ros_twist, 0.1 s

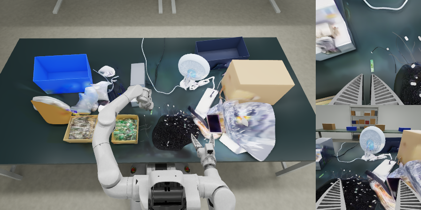R 360 -261 233, 94 -1 -35, 0 -100 3, 119. L 638 96 95, 24 -6 -97, -22 -97 0, 16. Camera -126 37 1401, 52 -1 -85, -1 -100 1

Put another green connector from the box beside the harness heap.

right_twist: {linear: {x: 0.000, y: 0.000, z: 0.000}, angular: {x: 0.00, y: 0.00, z: 0.00}}
right_gripper: {position: 0.119}
left_twist: {linear: {x: -0.107, y: 0.232, z: 0.018}, angular: {x: 0.13, y: 0.22, z: -0.69}}
left_gripper: {position: 0.018}
